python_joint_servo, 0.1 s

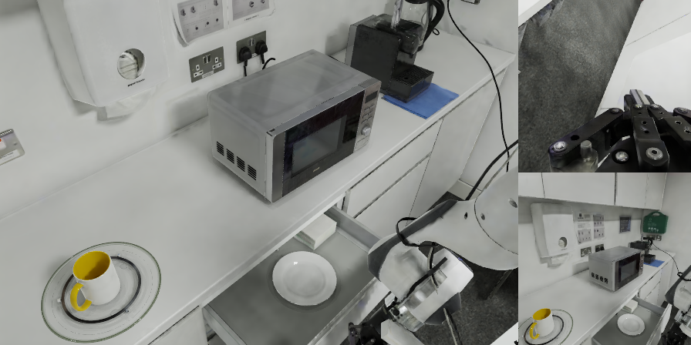R joints 16 1 -3 -165 95 141 -33, 297 168 -87, 8 65 -76, 67 53 52, 0. Camera 42 561 862, 64 -39 -66, -52 -85 0
arm.servo_j([0.283, 0.022, -0.046, -2.886, 1.653, 2.461, -0.569])
arm.gripper.move(0.000)

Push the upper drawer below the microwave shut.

arm.servo_j([0.281, 0.095, -0.047, -2.817, 1.708, 2.458, -0.641])
